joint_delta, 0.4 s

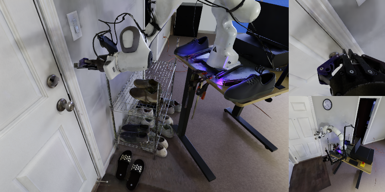R joints 16 48 -9 -85 -116 136 4, 859 4 203, 83 -52 -19, -51 -58 -64, 14. Camera 827 752 570, -29 -73 -62, -93 37 0

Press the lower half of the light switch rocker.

R465335486324451578610490
